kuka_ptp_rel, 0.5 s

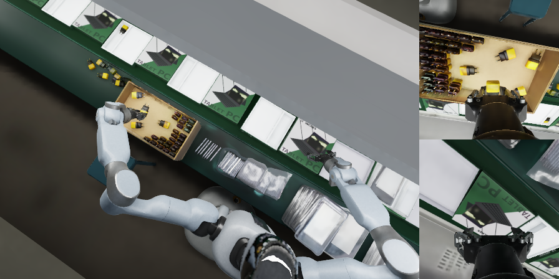R joints -114 -57 61 96 -61 25 -5, 604 -162 153, 45 21 -87, -58 81 -11, 103. L joints 45 39 33 -76 81 -27 -46, 263 760 249, 40 5 -92, -17 99 -2, 38. Camera 137 264 1368, 17 10 -98, 53 -85 0

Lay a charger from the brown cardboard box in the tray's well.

R: PTP_REL {A1 -1.48, A2 1.66, A3 0.28, A4 -3.43, A5 6.87, A6 0.43, A7 0.43}
R: GRIP(102.9)
L: PTP_REL {A1 3.35, A2 7.88, A3 -4.66, A4 -11.03, A5 -7.23, A6 -1.41, A7 5.80}
L: GRIP(24.0)
